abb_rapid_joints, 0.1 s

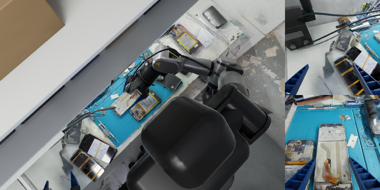R joints -19 -40 26 -103 103 -68 28, 305 -47 17, 0 70 -71, 100 0 0, 76. L joints 31 25 54 -123 -86 -78 -38, 235 414 155, 74 -31 -60, -38 -93 2, 101. Camera 152 15 1051, 11 -10 -99, -69 -72 0
T_ROB_R: MoveAbsJ [-19.4,-39.6,25.9,-102.6,103.5,-68.2,27.8], vmax, fine, tool0;
T_ROB_R: g_MoveTo 76.0;
T_ROB_L: MoveAbsJ [31.3,25.1,54.1,-122.8,-86.2,-78.4,-38.1], vmax, fine, tool0;
T_ROB_L: g_MoveTo 101.0;

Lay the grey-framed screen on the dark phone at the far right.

T_ROB_R: MoveAbsJ [-20.0,-41.0,24.9,-106.2,103.0,-69.9,31.2], vmax, fine, tool0;
T_ROB_R: g_MoveTo 61.5;
